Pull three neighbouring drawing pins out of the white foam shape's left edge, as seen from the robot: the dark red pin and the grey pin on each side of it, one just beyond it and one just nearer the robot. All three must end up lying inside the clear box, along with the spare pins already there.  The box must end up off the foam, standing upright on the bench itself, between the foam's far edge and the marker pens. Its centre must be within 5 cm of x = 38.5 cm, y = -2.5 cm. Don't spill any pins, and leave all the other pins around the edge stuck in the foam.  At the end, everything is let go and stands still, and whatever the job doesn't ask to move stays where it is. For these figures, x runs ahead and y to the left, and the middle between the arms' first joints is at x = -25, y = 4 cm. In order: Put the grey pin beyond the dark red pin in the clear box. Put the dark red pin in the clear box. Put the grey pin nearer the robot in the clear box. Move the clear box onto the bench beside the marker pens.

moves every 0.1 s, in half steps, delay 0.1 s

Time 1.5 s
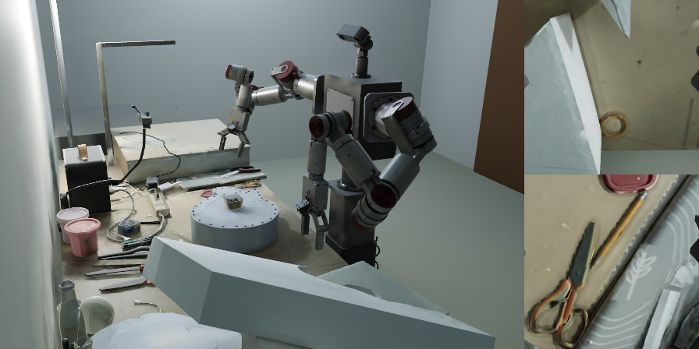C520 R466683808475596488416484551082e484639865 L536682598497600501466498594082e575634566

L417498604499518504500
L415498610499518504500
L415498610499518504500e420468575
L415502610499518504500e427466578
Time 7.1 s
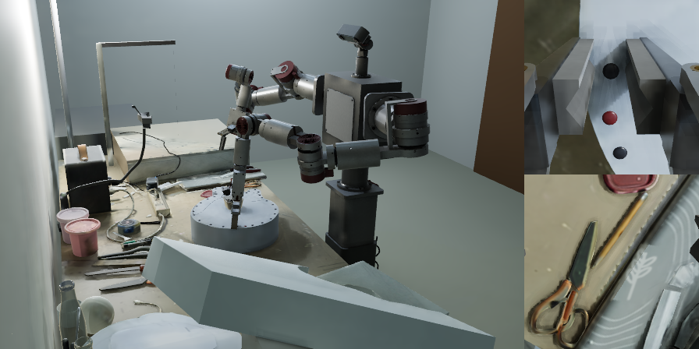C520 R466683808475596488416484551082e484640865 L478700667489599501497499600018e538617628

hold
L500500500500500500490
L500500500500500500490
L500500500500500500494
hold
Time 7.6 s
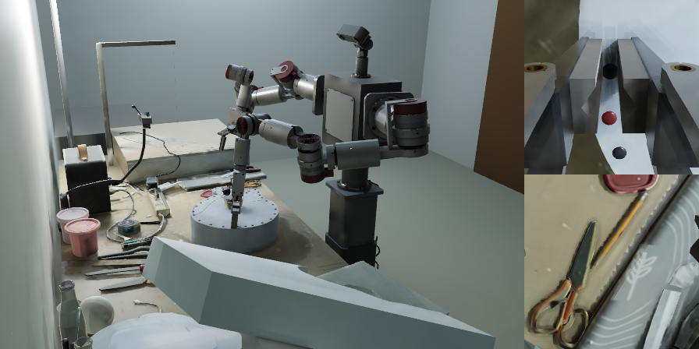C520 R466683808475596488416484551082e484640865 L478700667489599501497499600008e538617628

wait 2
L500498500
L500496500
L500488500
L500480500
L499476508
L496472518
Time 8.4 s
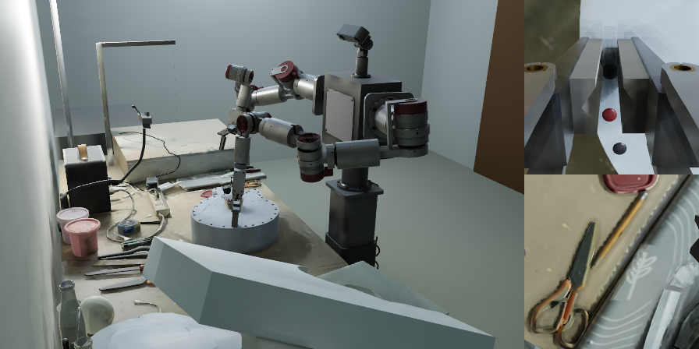C520 R466683808475596488416484551082e484640865 L478698667489599500497499600008e538616628

L497482514
L498492506
hold
hold
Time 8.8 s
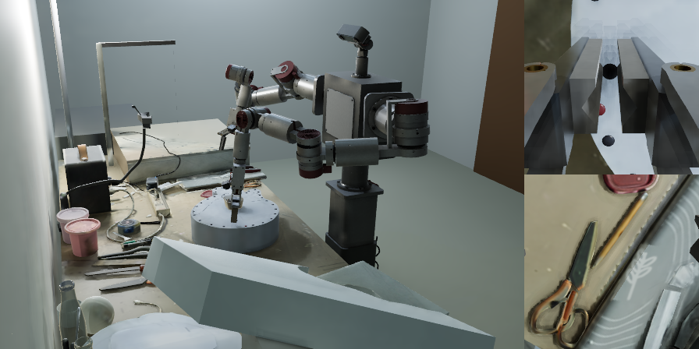C520 R466683808475596488416484551082e484640865 L478696669489599500497499600008e537614630

L499482519503506503500
L498466535504512508500
L496458564507518511500
L494456587508522513500
L496472605509524516500
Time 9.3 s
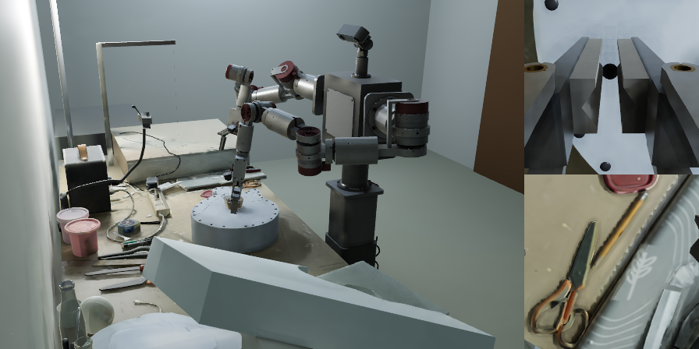C520 R466683808475596488416484551082e484640865 L478689679484599505507496600008e537612631

L495486613510524519500
L498500606508522513500
L497508595507518511500e507492545
L500516566504508506500e508490537
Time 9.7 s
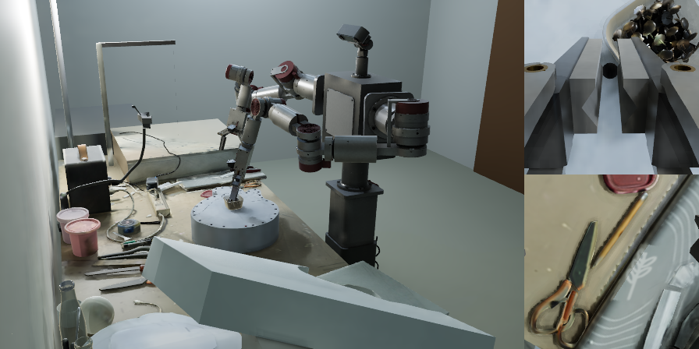C520 R466683808475596488416484551082e484640865 L476687703474595516525491596008e538611639

L499520538
L500514517
L502504507
hold
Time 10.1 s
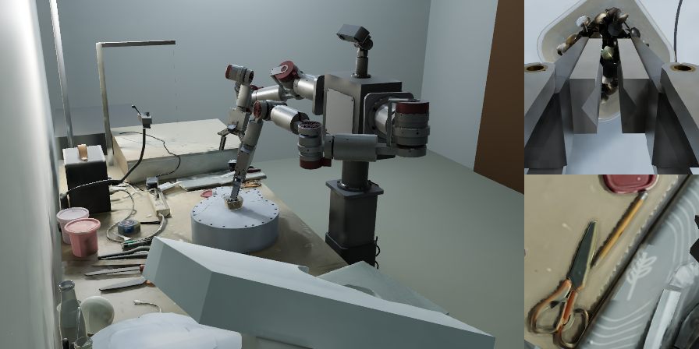C520 R466683808475596488416484551082e484640865 L476689708473595517526490596008e540611644

hold
L500500500500502500509
L500500500500502500509
L500500500500500500507
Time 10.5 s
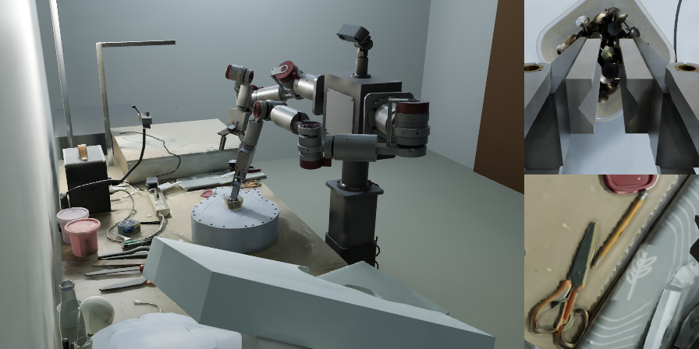C520 R466683808475596488416484551082e484640865 L476689708473595517527490596015e540611644

hold
hold
hold
hold
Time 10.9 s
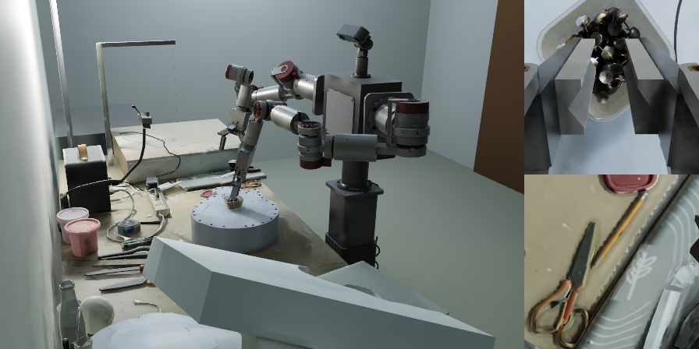C520 R466683808475596488416484551082e484640865 L476689708473595517527490596016e539611643

L506490479
L509482457498498499500
L515488418495486492500
L521496395492478487500
L524504381491476484500
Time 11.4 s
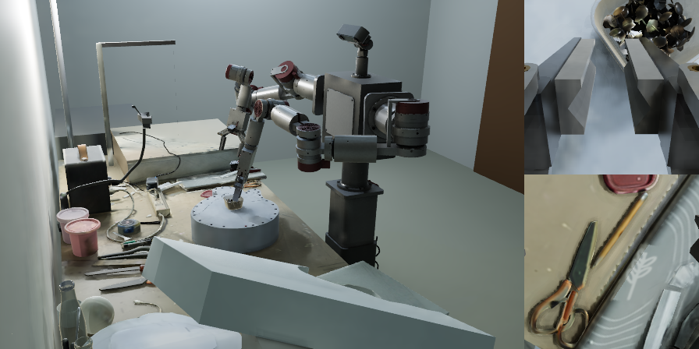C520 R466683808475596488416484551082e484640865 L480687694477597512518492598016e538611633

L526510375489474483500
L524526387489474483500
L521540401491476484500
L516546440495486492500
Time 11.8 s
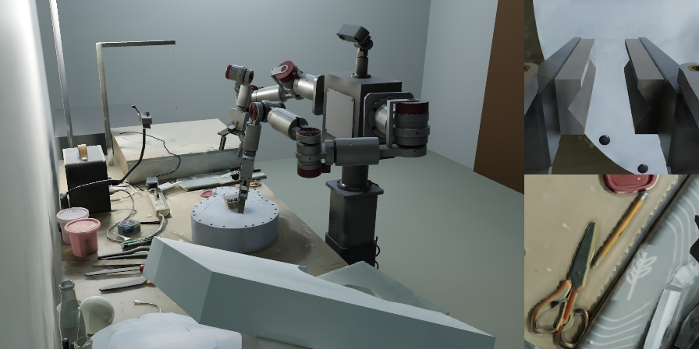C520 R466683808475596488416484551082e484640865 L485691673486599503502497600016e537611623

L508548473
L503530492
L501510496
hold
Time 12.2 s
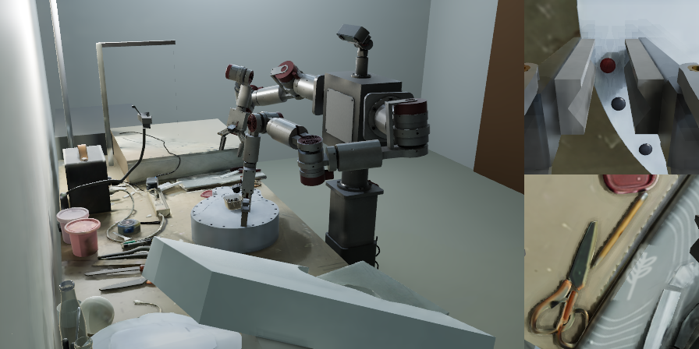C520 R466683808475596488416484551082e484640865 L487698668489599500497499600016e538616620

hold
L500504500
L501508498
L501510498
L501510498
L500508500
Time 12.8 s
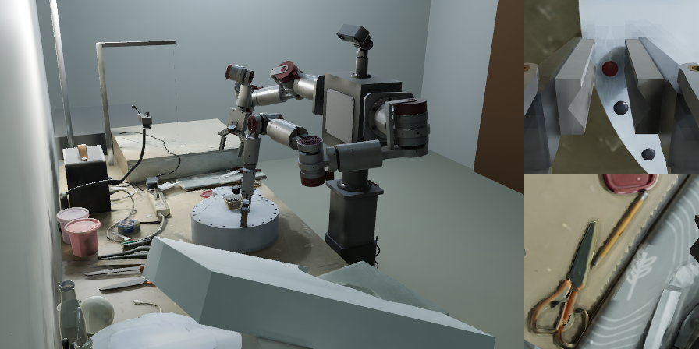C520 R466683808475596488416484551082e484640865 L486700667489599500497499600016e538616620

L500508500
L500504500
hold
hold
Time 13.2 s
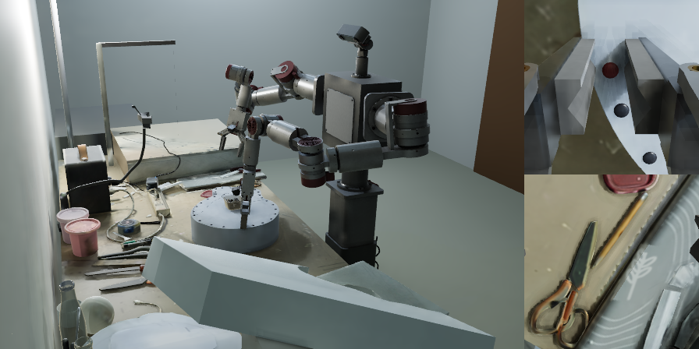C520 R466683808475596488416484551082e484640865 L486700667489599500497499600017e538617620

hold
L500500500500500500491
L500500500500500500491
L500500500500500500494
L501502498
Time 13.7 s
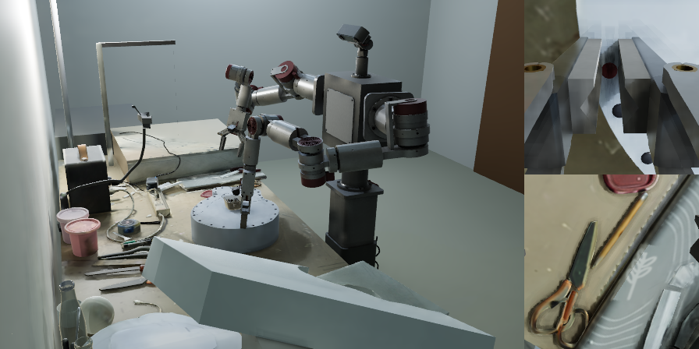C520 R466683808475596488416484551082e484640865 L486700667489599500497499600009e538617620

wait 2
L500498500
L502496501
L500488500
L500482500
L497476508
L496474518
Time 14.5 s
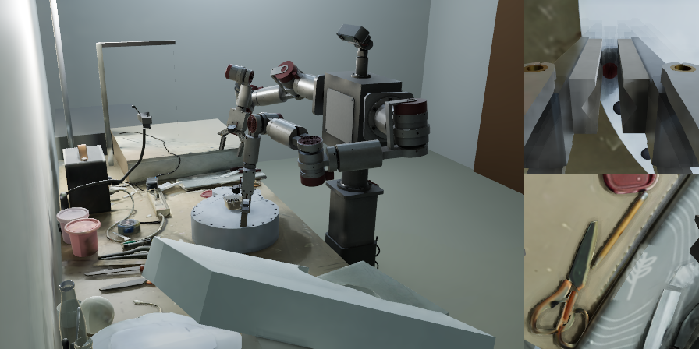C520 R466683808475596488416484551082e484640865 L486698667489599500497499600008e538615620

L497484514
L498494506
hold
hold
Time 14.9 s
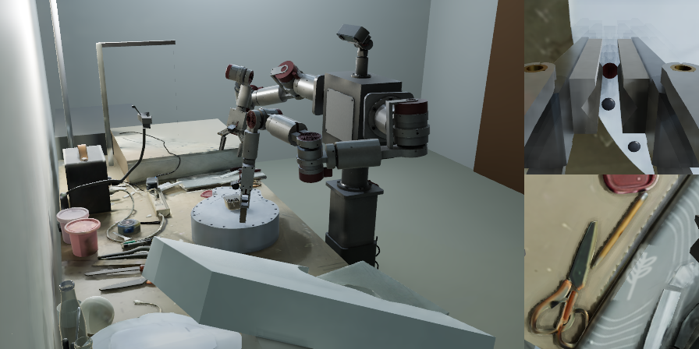C520 R466683808475596488416484551082e484640865 L486696669489599500497499600008e537614622

hold
L496482518503506503500
L491464537506510506500
L484456567507516511500
L480456591507522515500
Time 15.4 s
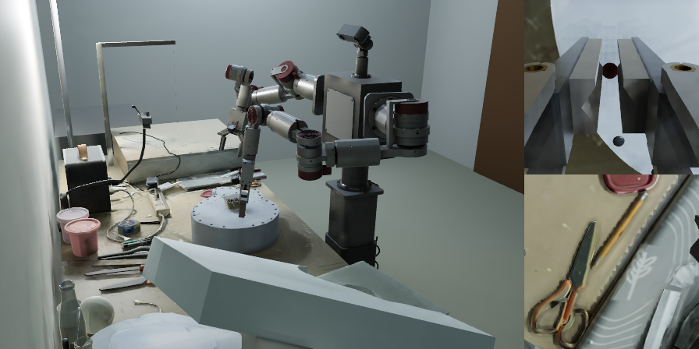C520 R466683808475596488416484551082e484640865 L484690676485599504504496600008e537612625

L476472608509524516500
L474486614509526516500
L477498609508522513500
L481506599507516511500
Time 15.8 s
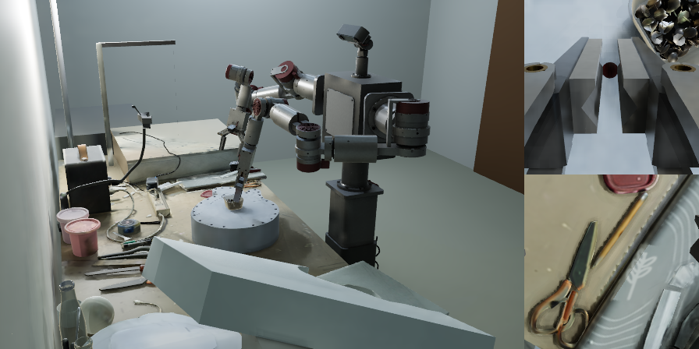C520 R466683808475596488416484551082e484640865 L479686699476596514522491597008e538610635

L490516569504508506500
L495524543
L497516520e505494521
L504506508e501490504
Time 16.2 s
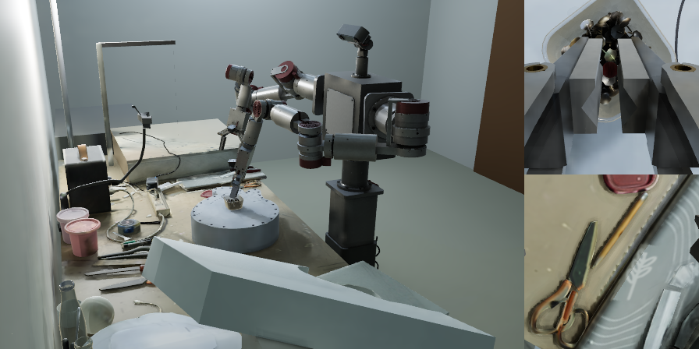C520 R466683808475596488416484551082e484640865 L477689708473595517526490596008e539610644

hold
hold
hold
hold
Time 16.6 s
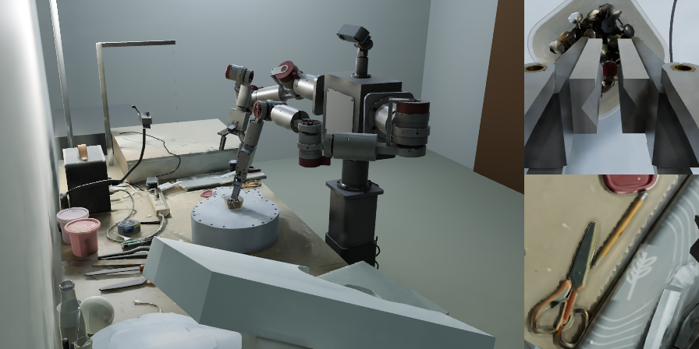C520 R466683808475596488416484551082e484640865 L477690709474595517526490596008e540609644

L500500500500500500509
L500498500500500500509
L500498500500500500507
L500500500
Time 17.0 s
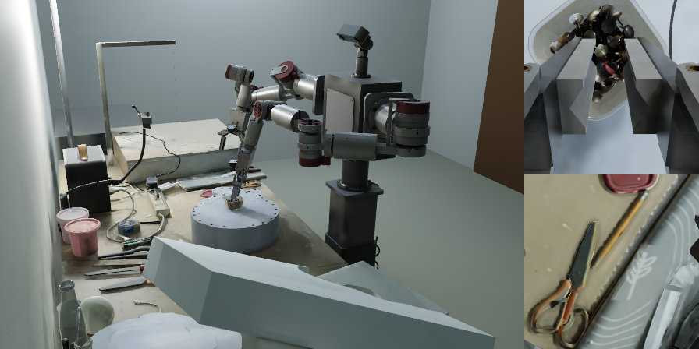C520 R466683808475596488416484551082e484640865 L477690709474595517526490596016e539609644

hold
hold
L508490479
L515482459
L525488420495488492500
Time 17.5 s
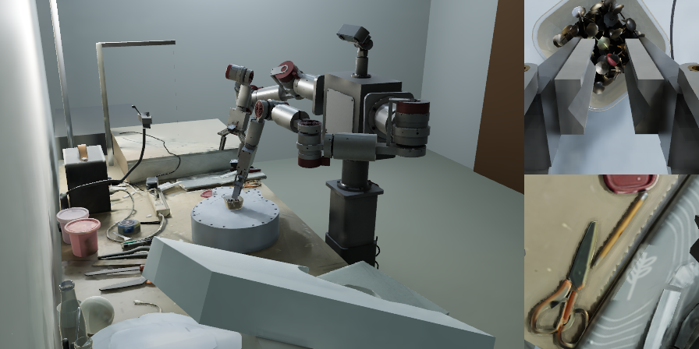C520 R466683808475596488416484551082e484640865 L479688707474595517526490596017e539609640

L536498396490478486500
L542504385491476484500
L544508380491474484500
L540526389489474483500
